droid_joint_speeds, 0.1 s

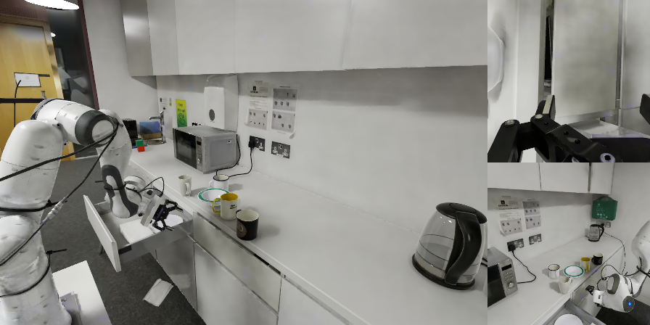R joints -1 22 32 -136 -112 127 42, 542 180 -53, 76 -33 -56, -61 -4 -79, 88. Camera 82 -775 580, 64 70 -31, 74 -67 2

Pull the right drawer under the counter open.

[0.00, 0.31, -0.14, 0.25, -0.48, -0.05, 0.25, 0.00]
